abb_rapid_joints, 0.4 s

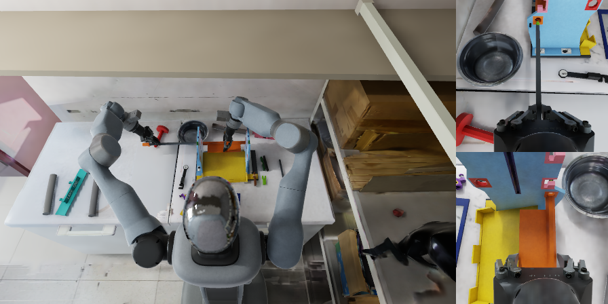R joints 60 79 -108 67 74 -23 -58, 575 -8 132, -1 26 -97, 100 3 0, 69. L joints 121 56 -42 -47 -88 -21 78, 592 347 130, 3 -50 -87, -100 -3 -1, 10. Camera -174 -43 1177, 56 1 -83, 1 -100 -1
T_ROB_R: MoveAbsJ [60.2,78.9,-107.7,66.9,73.8,-22.6,-58.5], vmax, fine, tool0;
T_ROB_R: g_MoveTo 68.9;
T_ROB_L: MoveAbsJ [121.1,55.9,-42.0,-47.1,-87.6,-20.6,78.4], vmax, fine, tool0;
T_ROB_L: g_MoveTo 10.1;

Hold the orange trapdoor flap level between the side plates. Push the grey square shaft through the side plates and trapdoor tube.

T_ROB_R: MoveAbsJ [59.4,79.0,-106.9,65.4,72.8,-22.5,-59.6], vmax, fine, tool0;
T_ROB_R: g_MoveTo 28.1;
T_ROB_L: g_MoveTo 0.0;
